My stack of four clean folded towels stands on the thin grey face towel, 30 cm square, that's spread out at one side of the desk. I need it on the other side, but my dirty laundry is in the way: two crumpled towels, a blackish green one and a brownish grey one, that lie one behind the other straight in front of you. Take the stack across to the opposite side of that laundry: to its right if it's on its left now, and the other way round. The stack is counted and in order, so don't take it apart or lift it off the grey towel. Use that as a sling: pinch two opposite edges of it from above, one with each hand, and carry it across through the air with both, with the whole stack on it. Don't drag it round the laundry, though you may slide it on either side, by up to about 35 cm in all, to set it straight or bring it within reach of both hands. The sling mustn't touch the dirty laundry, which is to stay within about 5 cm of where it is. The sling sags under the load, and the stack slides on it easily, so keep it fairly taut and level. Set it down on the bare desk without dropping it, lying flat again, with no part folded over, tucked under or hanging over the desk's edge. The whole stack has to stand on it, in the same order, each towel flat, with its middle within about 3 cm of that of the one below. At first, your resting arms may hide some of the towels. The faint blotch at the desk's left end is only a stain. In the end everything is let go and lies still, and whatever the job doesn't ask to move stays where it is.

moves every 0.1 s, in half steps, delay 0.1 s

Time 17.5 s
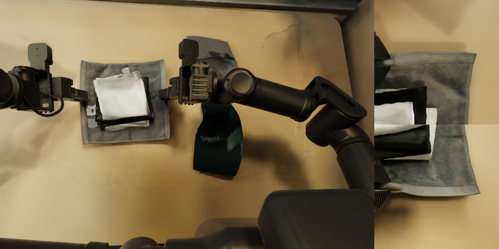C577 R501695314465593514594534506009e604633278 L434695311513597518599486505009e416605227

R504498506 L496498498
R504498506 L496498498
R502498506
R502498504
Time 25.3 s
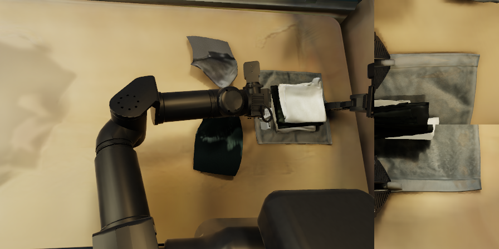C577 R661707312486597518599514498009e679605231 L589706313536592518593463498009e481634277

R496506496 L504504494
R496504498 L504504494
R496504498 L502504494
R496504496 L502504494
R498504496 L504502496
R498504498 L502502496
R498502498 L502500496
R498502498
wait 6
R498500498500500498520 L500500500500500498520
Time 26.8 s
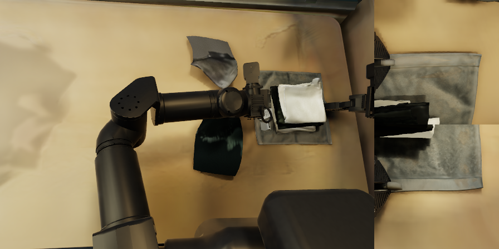C577 R661708312486597517599514498009e679605232 L589707313536592517593463498009e481635277

R498500498500500498520 L500498500500500498520
R498488498500500500517 L498488502500500500516
R502476498500500500508 L494476506500498500506
R508440500 L488440505
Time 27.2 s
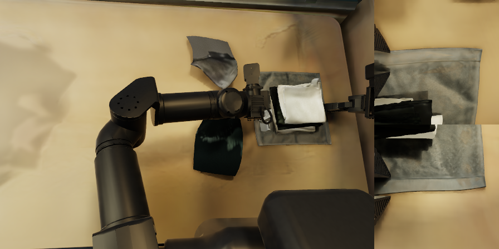C577 R660708311486598516599514499027e679605231 L589706311537592516593463498026e480634277

R508412500 L482414503
R510390503 L482392505
R512384501 L482386503e470478504
R512390503504500500512 L482392505504500498513e476480503
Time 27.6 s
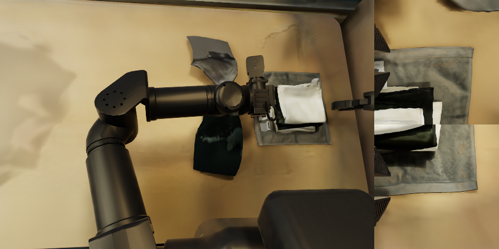C577 R661691309486598515599514499028e680601228 L585690310536592515593464499027e475629278

R512400505504502500512 L486404501502500496513
R508440508504502498510 L490444505502498498510
R506476508 L499476510
R504494502 L498496508
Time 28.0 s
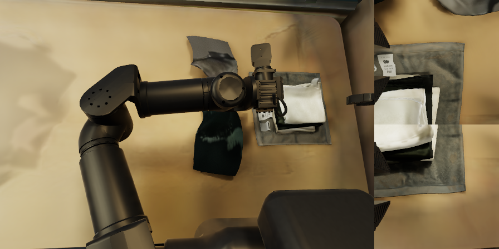C577 R662677309486598517599514498039e680599227 L583676309537592516593463498038e472626279

R504496502 L498496508
R504496502 L498496508
R504496502 L498496508
R502496502 L498496506
R502496502 L498498504
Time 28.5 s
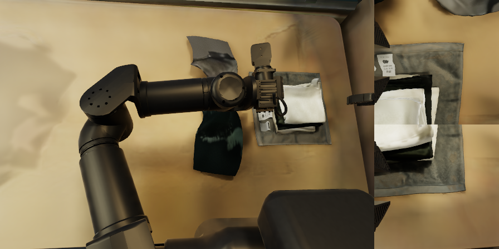C577 R662677309486598517599514498040e680599227 L583676309537591516593463498039e472626279

hold
hold
hold
hold
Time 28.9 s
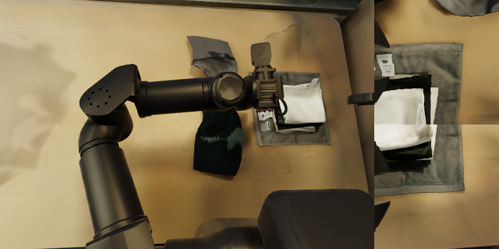C577 R663676309487598517599514498040e680599227 L583675310537591516593463499039e472626279

hold
hold
hold
hold
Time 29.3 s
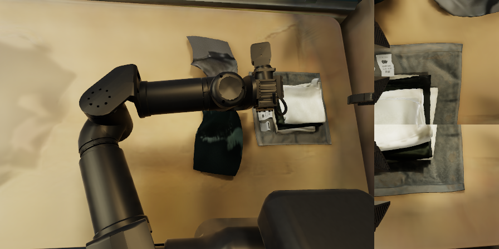C577 R663676309487598517599514498040e680599227 L583675310537591516593463499039e472626279

hold
hold
hold
hold
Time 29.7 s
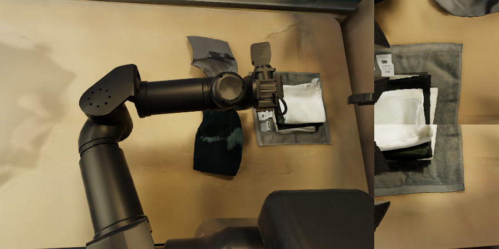C577 R663676309487598517599514498040e680599227 L583675310537591516593463499039e472626279

hold
hold
hold
hold
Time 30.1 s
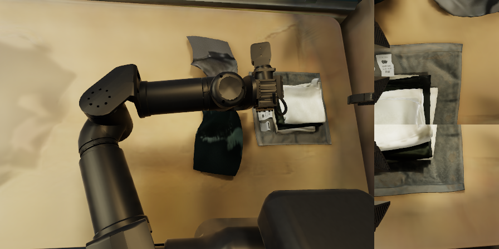C577 R663676309487598517599514498040e680599227 L583675310537591516593463499039e472626279

done
